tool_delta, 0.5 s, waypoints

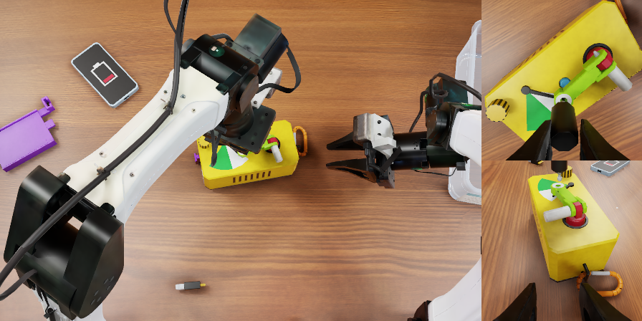R 161 818 277, -91 40 7, 7 -1 100, 28. L 10 772 289, 12 99 5, 90 -9 -43, 17. Camera 906, 1 95 31, 100 -1 0

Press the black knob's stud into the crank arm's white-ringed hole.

R500500500500500500499 L497501503500499500483
